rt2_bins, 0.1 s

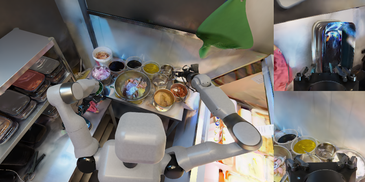R 654 -308 314, 78 25 -58, 29 -96 -1, 88. L 328 416 103, -38 40 -83, -74 40 54, 35. Camera -89 -17 1141, 54 1 -84, 6 -100 2

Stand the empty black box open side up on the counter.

0 128 128 128 128 128 128 0 127 130 125 128 128 128 154
